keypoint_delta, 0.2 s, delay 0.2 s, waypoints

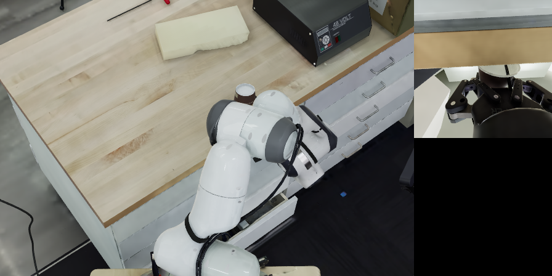R 112 1532 1178, -61 -13 78, -78 -6 -62, 76. Camera 1777, 0 83 56, 100 0 0

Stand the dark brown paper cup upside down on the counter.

R500501507499496498504503505
